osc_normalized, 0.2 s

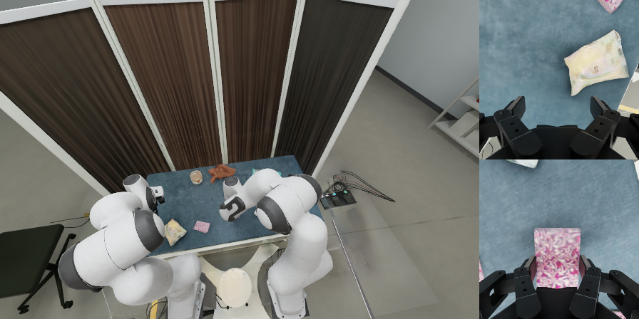R 382 0 61, -1 0 -100, -96 29 1, 54. L 359 436 154, 0 1 -100, -93 -36 0, 85. Camera -124 -23 1151, 65 -3 -76, -6 -100 -1

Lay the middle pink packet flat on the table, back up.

[-0.158, 0.021, -0.087, 0.004, -0.001, -0.005, -0.02, 0.000, 0.000, 0.000, 0.000, 0.000, 0.000, -0.99]
